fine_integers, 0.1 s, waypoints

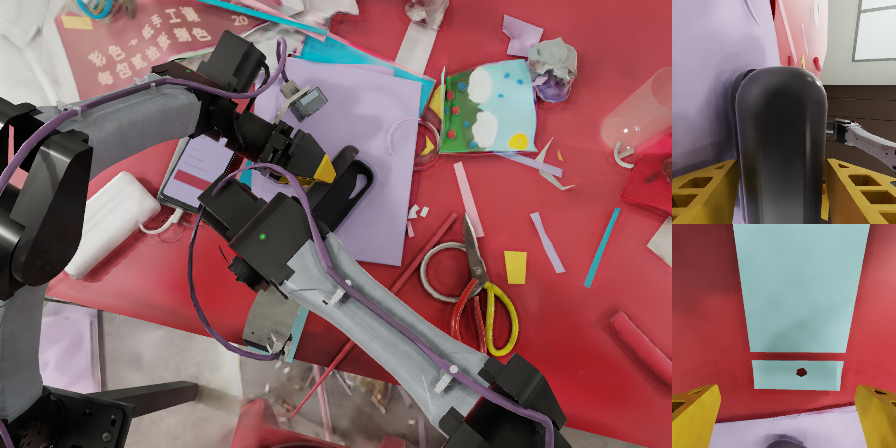R 240 71 31, -1 -2 -100, 11 99 -2, 81. L 385 69 51, -21 -93 -32, -15 -29 94, 50. Camera 147 9 736, 25 4 -97, 21 -98 2
23998,7108,3086,-1734,-31320,379,8061,38466,6932,5111,18723,-2897,-910,4962

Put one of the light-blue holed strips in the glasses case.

24482,8066,850,-1864,-31433,-132,8091,38515,6998,5152,18686,-2891,-908,4560
